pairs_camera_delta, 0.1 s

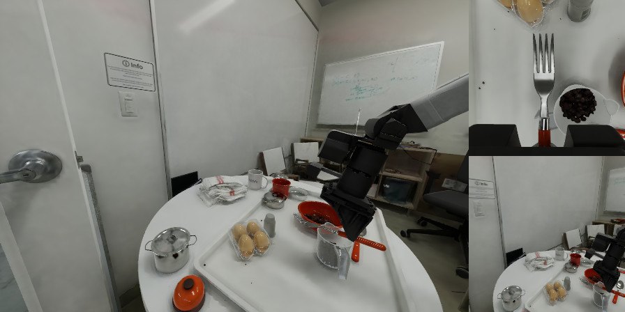R 274 183 363, -30 92 24, 54 -5 84, 12. Camera 400, 2 -97 -25

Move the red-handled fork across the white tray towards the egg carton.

position x=-31 y=+9 z=-18 rotation rx=+0.4 ry=+1.0 rz=+1.7 grip=-12
